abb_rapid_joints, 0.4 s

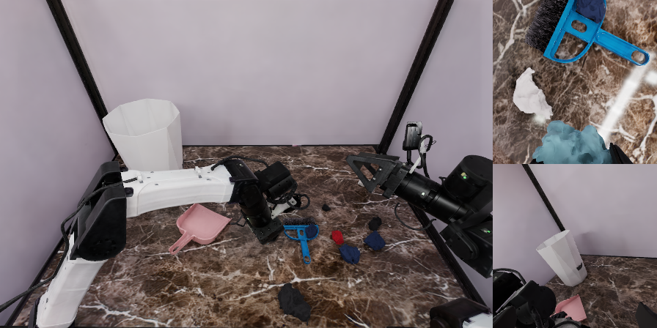R joints 20 42 28 19 -30 30, 260 -232 330, 68 73 9, 67 -57 -47, 95. L joints -62 129 111 -54 -1 -1, 243 -51 88, 15 -27 -95, -87 -48 0, 44. Camera -158 -3 676, 76 1 -65, 1 -100 -1
T_ROB_R: MoveAbsJ [20.1,42.2,28.5,19.1,-30.2,30.3], vmax, fine, tool0;
T_ROB_R: g_MoveTo 95.0;
T_ROB_L: MoveAbsJ [-61.8,128.8,111.0,-54.3,-1.0,-0.7], vmax, fine, tool0;
T_ROB_L: g_MoveTo 44.1;

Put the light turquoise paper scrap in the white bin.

T_ROB_L: MoveAbsJ [-61.9,126.7,111.9,-55.2,-0.9,-0.5], vmax, fine, tool0;
T_ROB_L: g_MoveTo 37.7;
